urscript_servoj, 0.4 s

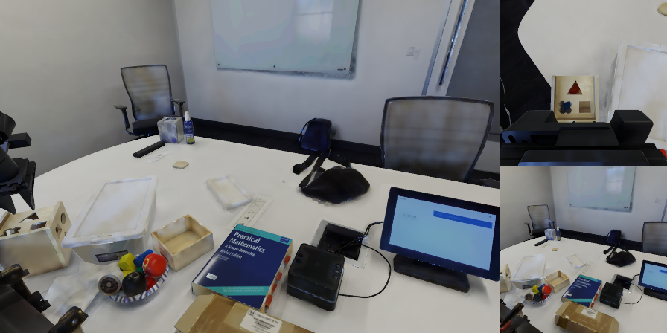R joints 39 112 79 -32 -4 -9, 320 269 206, 27 32 -91, 76 -65 0, 38. Camera 118 -494 587, 78 42 -46, 47 -88 -2
servoj([0.6850, 1.9588, 1.3756, -0.5650, -0.0765, -0.1650])
rq_move(125)

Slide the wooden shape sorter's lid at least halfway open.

servoj([0.6858, 2.0637, 1.3735, -0.4442, -0.0764, -0.1670])
rq_move(255)
